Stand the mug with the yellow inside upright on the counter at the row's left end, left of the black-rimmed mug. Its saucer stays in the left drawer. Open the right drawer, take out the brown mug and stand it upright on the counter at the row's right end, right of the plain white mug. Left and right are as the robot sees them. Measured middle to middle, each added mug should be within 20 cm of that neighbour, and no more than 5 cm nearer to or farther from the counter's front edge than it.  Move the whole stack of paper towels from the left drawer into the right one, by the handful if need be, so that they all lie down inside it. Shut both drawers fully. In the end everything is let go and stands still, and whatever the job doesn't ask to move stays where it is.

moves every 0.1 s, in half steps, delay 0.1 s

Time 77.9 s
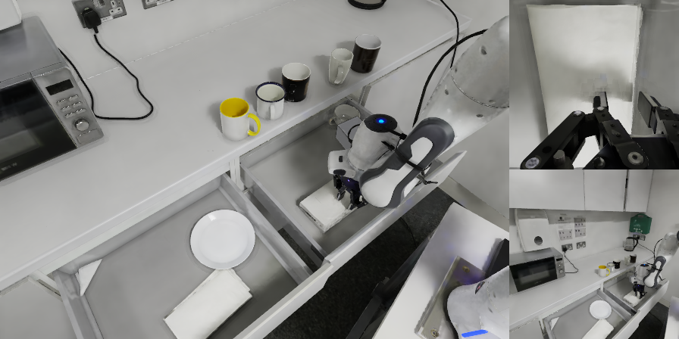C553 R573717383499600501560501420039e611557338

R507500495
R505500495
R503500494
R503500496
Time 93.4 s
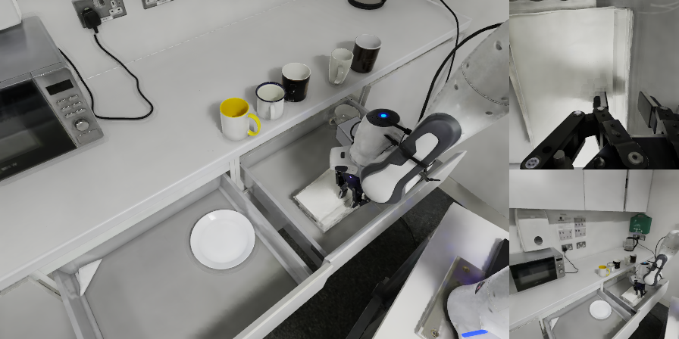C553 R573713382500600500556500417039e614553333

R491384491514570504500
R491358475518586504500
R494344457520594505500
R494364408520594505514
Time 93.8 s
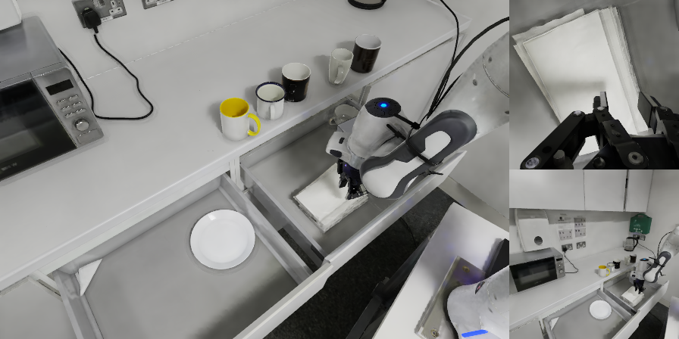C553 R568695381501600508514508401040e620547318

R493390370518588504514
R493428330516580504525
R492454307516572502516
R491470299516566502528
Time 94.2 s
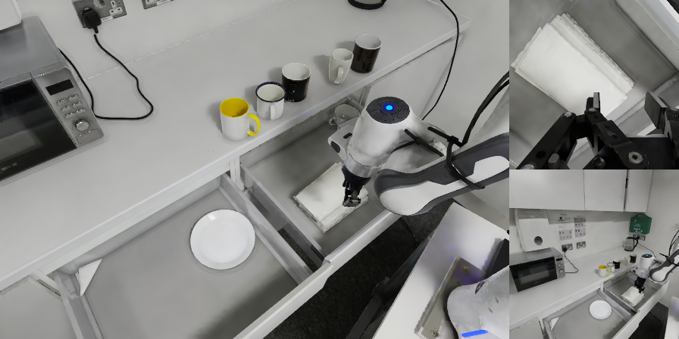C553 R563684362504599513477514404061e628543301

R490478301516564502519
R490492319514568502518
R488506337512572502509
R485530371508572501507
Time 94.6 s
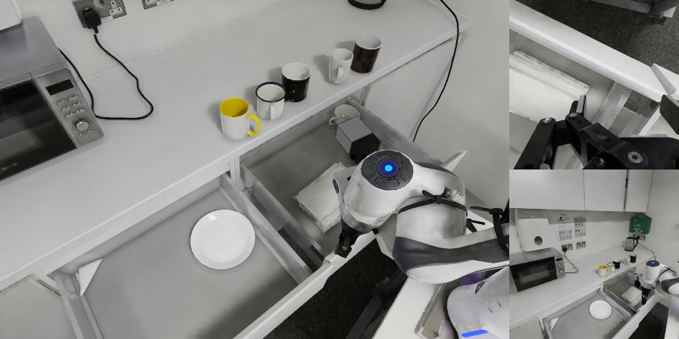C553 R558683332509598518447520418088e634543287

R482548397504570501500
R485572433498554500500
R486592458494538497500
R486598482494522499500
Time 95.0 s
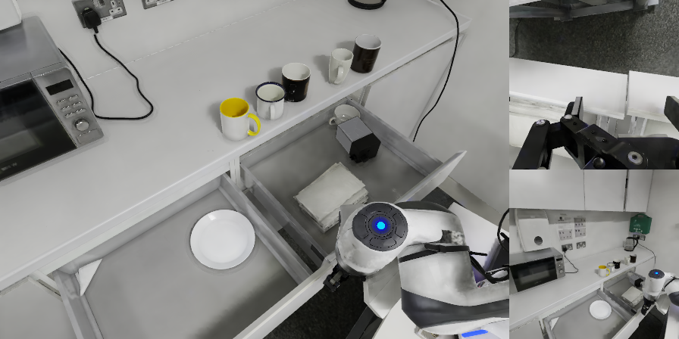C553 R557689319513597520425523438088e629543288

R485600490490512501500
R485576488488506502500
R486550486488504502500
R486526486490502503500
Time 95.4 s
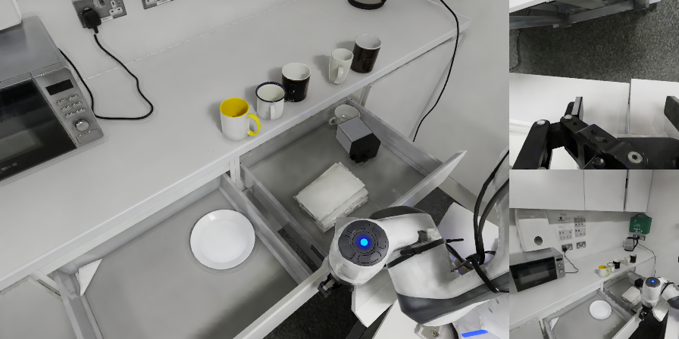C553 R557700319516597517423523441088e617544299

R485512490494500503500
R489506492
R493504495
R497506496
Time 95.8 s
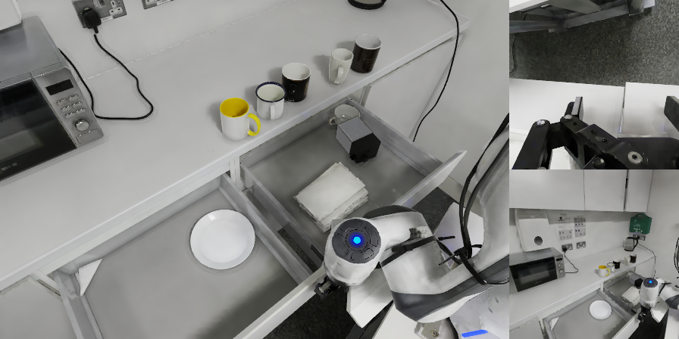C553 R555701318515598516422521441088e615545302

R500506498
R502504498
R502504498
hold
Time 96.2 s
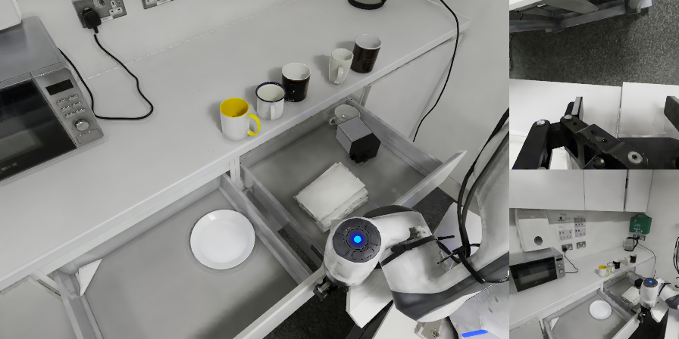C553 R555702317514598515422520440088e615545303

hold
hold
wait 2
R495498509502492500500
R489498519502482500500
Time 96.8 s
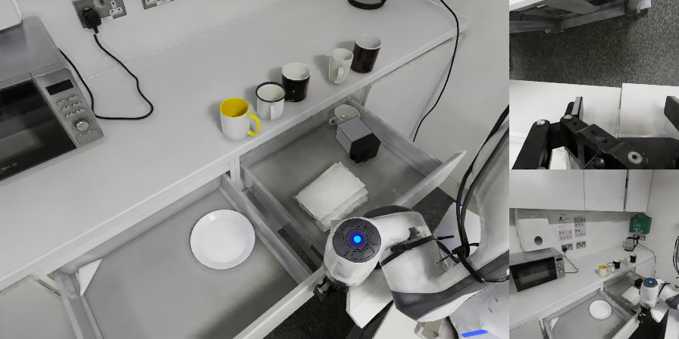C553 R555702317514598515423520440088e614545303

R485498524500482500500
R480500528500484500500
R475500533500488500500
R471502536500492502500
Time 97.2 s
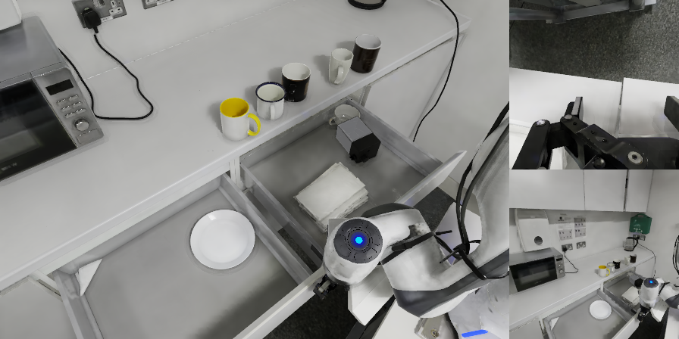C553 R554701320512598518427521435088e614545304

R462506545503496506500
R454510554507498509500
R443510567512502514500
R500500500500500500500
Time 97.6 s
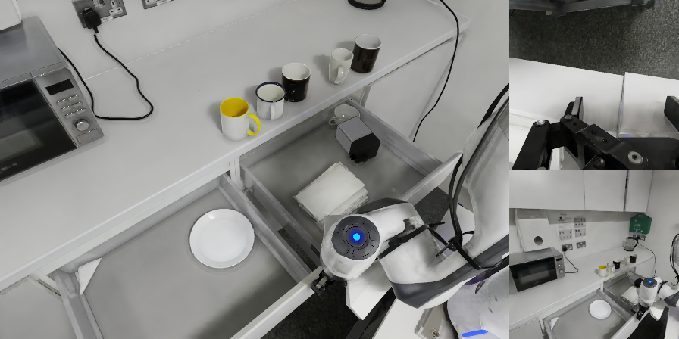C553 R552702323510597520429521433088e613546307

R500500500500500500500
hold
hold
hold
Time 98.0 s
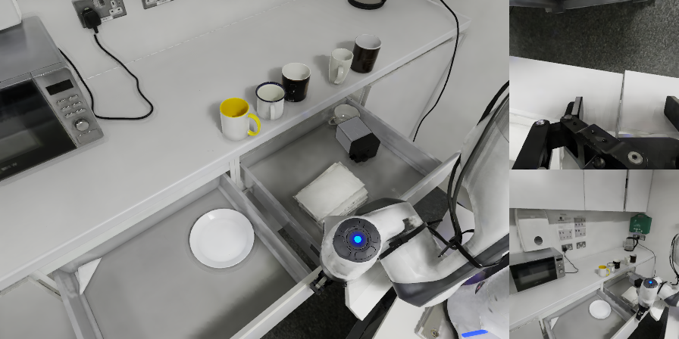C553 R552702323510597520429521433088e613546307

R498496502
R495496505
R493496507
R490496511500500500500
R486496514
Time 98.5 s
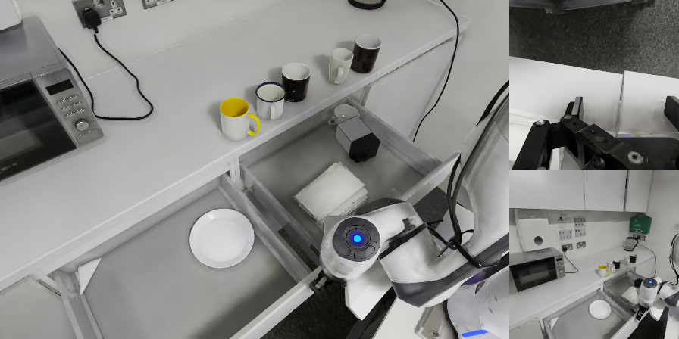C553 R552702323510597520429521433088e613546307

R483498518500502502500
R478498525502502502500
R471498534503502504500
R459500551505502507500
R449502566509502509500
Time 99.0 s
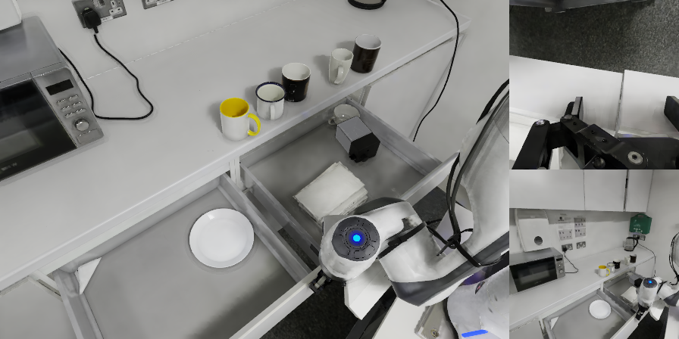C553 R551703323510597521429521433088e612546309

R437502580511504512500
R427502591512504514500
R417504604516504514500
R410508613518502517500
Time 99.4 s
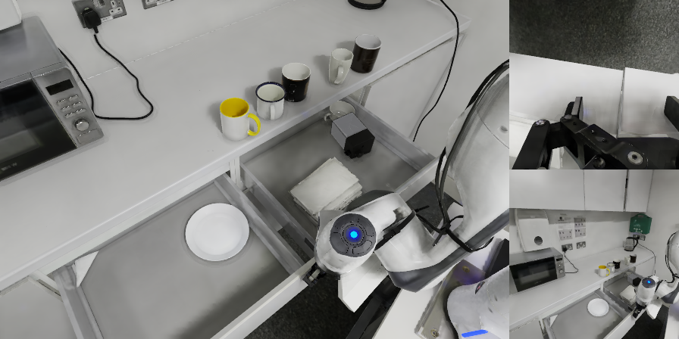C553 R546704331505597525428521434088e609548314

R403512618520502517500
R401516624520500517500
R394518629520500517500
R391518635520500517500
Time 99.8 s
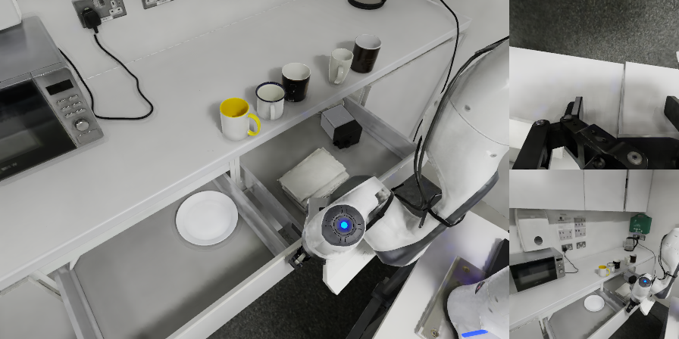C553 R537705343497595532427520434088e605552322

R384516642520500515500
R381514648520500515500
R379514653522498515500
R376512655522498513500
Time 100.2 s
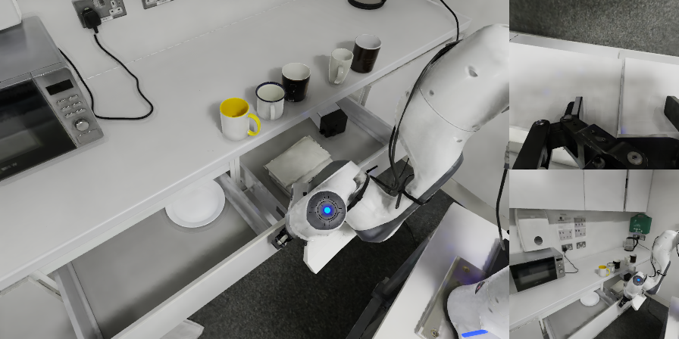C553 R525707359490592538427519435088e599558330

R378512655522498513500
R381510651524498513500
R386508646524498513500
R391508639522498513500
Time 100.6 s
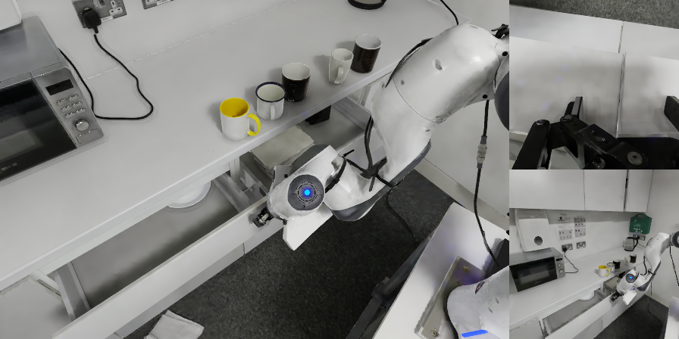C553 R512707376484588544426519435088e595565337

R400508628522498513500
R405506618521498511500
R415506606519498511500
R422506597515498508500
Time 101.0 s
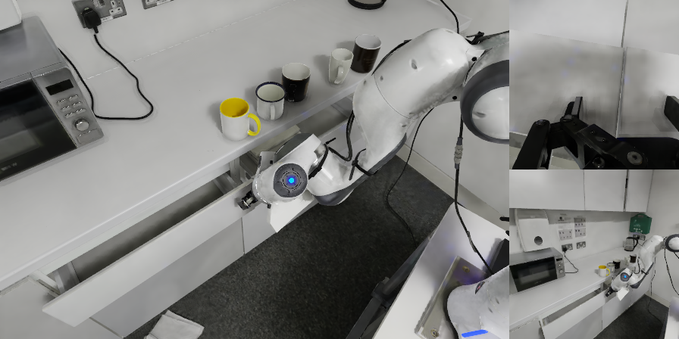C553 R501707390479584549426519435088e591571342

R430506585513498506500
R437506578512498504500
R444506569510496501500
R450504560508496499500
